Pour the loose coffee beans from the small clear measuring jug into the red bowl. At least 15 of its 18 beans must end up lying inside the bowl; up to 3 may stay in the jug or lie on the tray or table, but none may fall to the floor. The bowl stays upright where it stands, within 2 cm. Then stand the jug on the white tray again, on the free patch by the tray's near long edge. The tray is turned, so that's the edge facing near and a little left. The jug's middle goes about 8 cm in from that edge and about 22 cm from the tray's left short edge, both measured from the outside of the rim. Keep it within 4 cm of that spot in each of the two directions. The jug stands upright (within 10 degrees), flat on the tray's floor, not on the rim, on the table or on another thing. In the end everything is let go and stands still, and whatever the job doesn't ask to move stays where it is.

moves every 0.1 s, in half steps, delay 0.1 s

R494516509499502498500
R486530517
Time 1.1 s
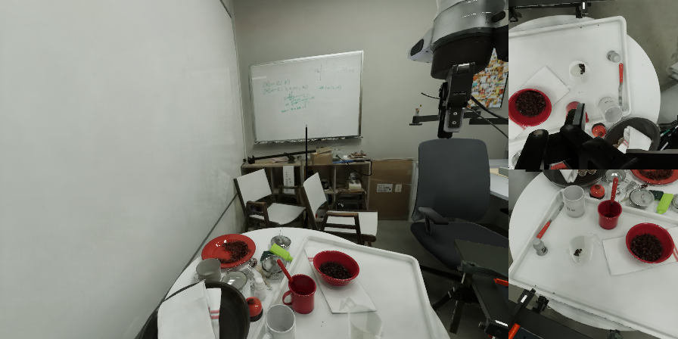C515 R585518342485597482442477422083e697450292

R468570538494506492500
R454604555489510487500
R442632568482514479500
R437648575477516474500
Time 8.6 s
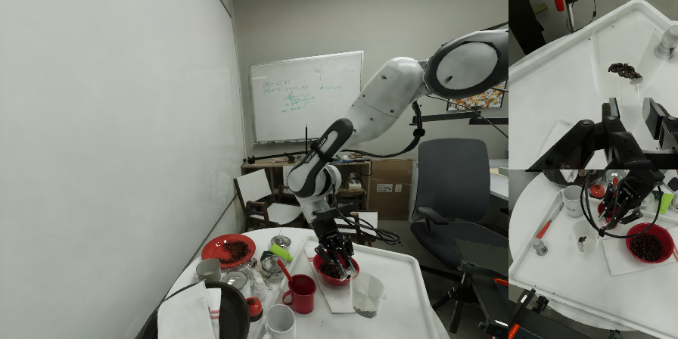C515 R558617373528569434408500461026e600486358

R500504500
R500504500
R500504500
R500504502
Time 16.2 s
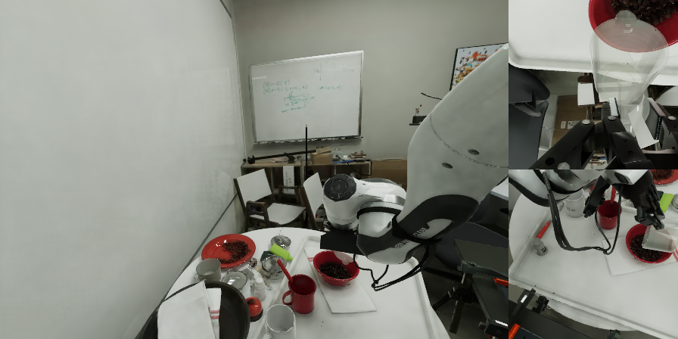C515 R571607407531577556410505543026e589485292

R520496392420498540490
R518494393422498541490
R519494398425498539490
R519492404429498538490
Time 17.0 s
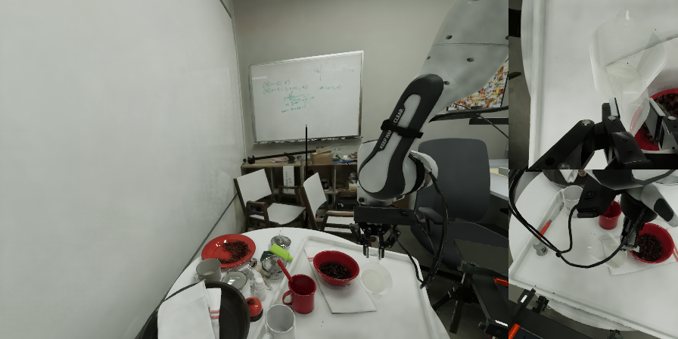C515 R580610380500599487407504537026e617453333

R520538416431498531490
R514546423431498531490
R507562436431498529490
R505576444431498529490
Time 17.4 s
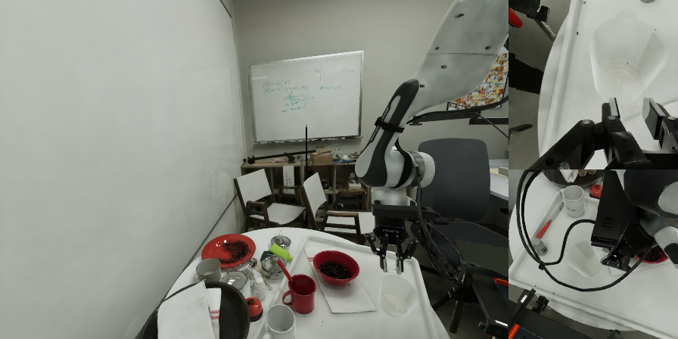C515 R586613367486588455406502533026e620455344

R501604455446500520490
R499626463462502513490
R493626471476502506490e450624589
R488614474483502502490e457610568
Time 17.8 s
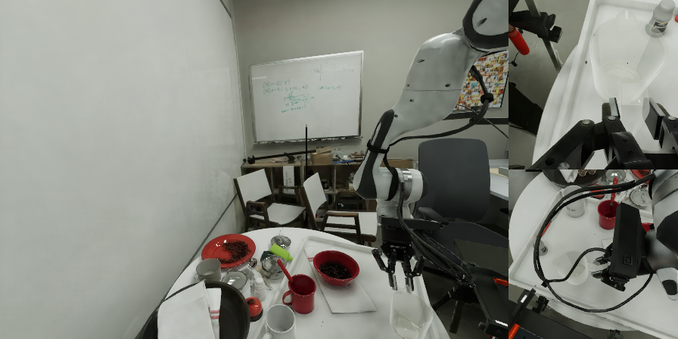C515 R589624361478573436405499531026e616467357

R483590486490504500490
R484574496494506501490
R487556501496506499490
R491544502496506499490
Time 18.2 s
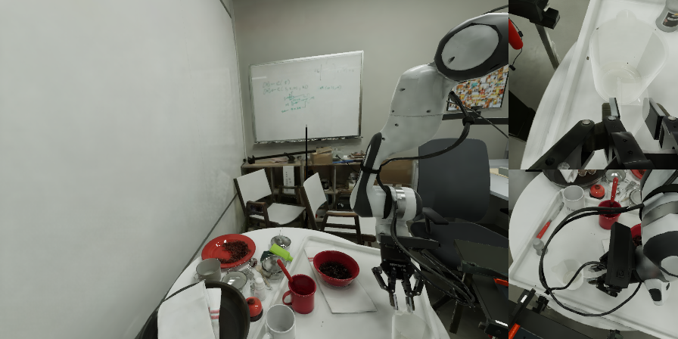C515 R588635358478570432405499530026e612477364

R493534502496506499490
R494526501496506499490
R494522499496506499490
R495520497497506497490
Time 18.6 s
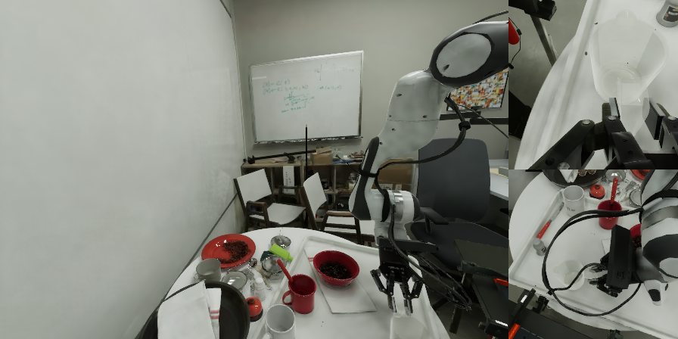C515 R588637359478570432405499530026e611480365

R495520497497506497490
R497520497497506497490
R499514498
R498508500
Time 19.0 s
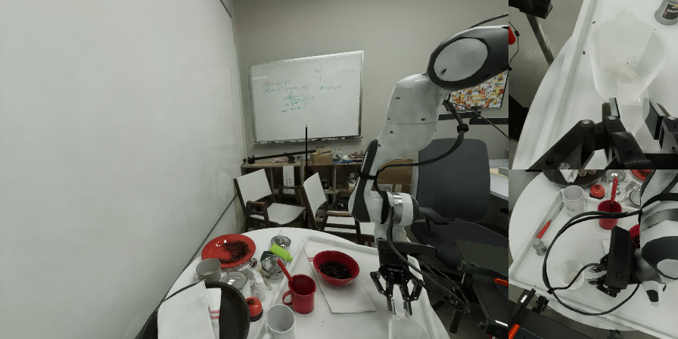C515 R587639358477570432405499531026e610481366

hold
hold
hold
hold
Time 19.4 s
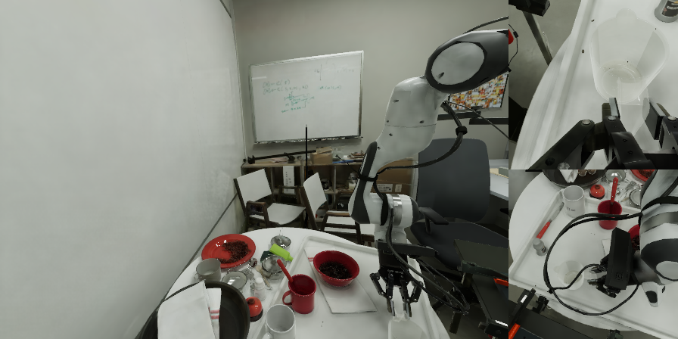C515 R587640359477569432405500532026e610483367

hold
hold
hold
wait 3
R502498499500498500515
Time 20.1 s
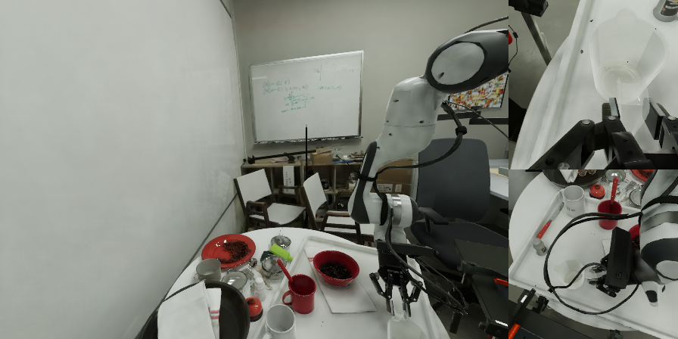C515 R587640359477569432406500533026e610483367

R502496499500498500515
R502496499500498500520
R502496499500498500513
R505486505
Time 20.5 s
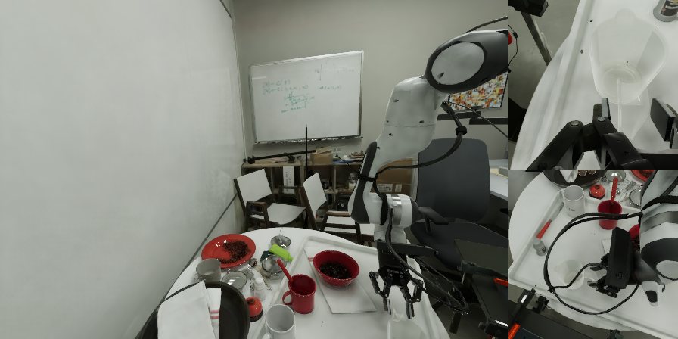C515 R587640359477569432406500533044e610482367

R507478514
R513448530
R520422546
R521394550500500500518
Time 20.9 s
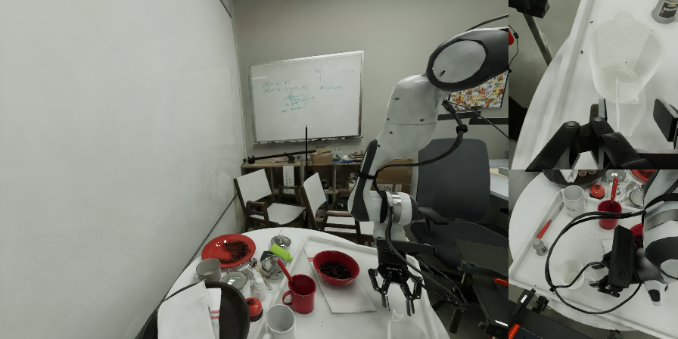C515 R587638361477569432405500532046e611480366

R521378548500500500518
R521386532500500500534
R520402519500500498525
R517436504500500498516
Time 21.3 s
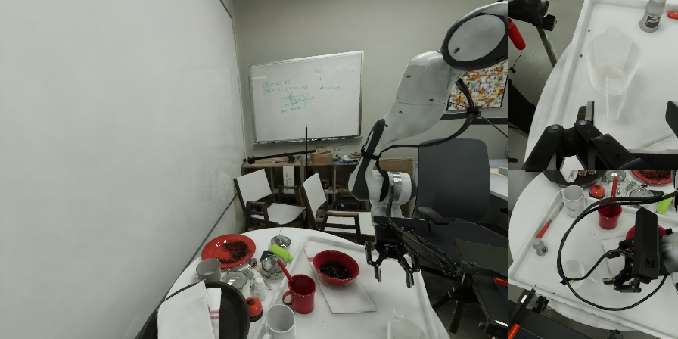C515 R589623369476569432405499533071e616471363

R515464496500498498508
R514484491
R514494491
R512496495
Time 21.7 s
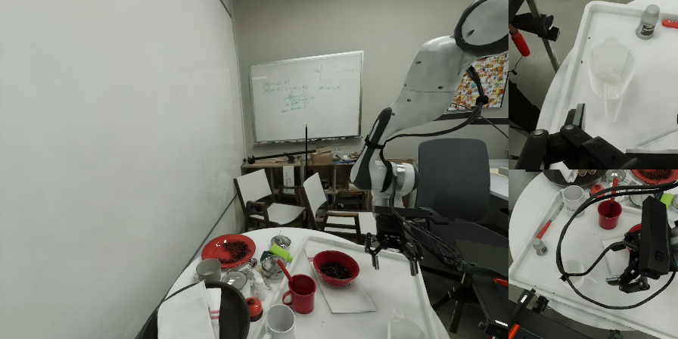C515 R589617369476569432406499533083e619467360

R511496498
R508494500
R506494501
R504494501
